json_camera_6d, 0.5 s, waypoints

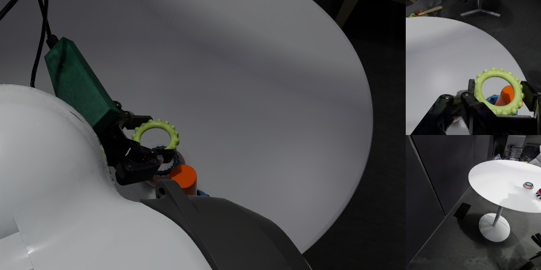R -65 5 857, 71 -1 71, 51 70 -50, 64. Camera 950, 0 -58 -81
{"arm": {"position": [-0.065, 0.005, 0.857], "rotation": [0.489, -0.718, -0.495, 0.511, 0.696, -0.505], "gripper": 0.064}}

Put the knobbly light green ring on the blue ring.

{"arm": {"position": [-0.031, 0.037, 0.859], "rotation": [0.485, -0.728, -0.484, 0.541, 0.685, -0.488], "gripper": 0.024}}
